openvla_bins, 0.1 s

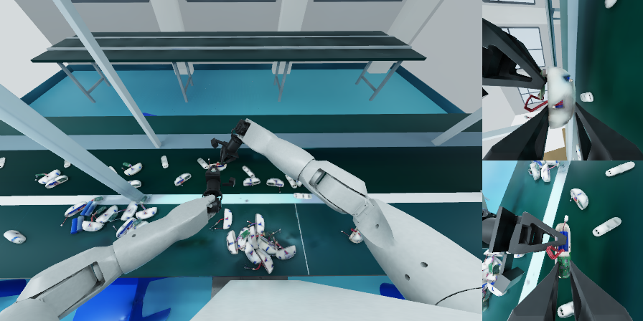R -95 8 781, -53 71 45, -24 -64 73, 17. L -139 46 790, -8 -67 74, -6 74 67, 38. Base. Head 0 54. Camera 791, 0 -58 -81

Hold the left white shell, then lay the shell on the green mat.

129 130 129 129 128 130 42 128 128 128 128 128 128 0 128 128 128 128 128
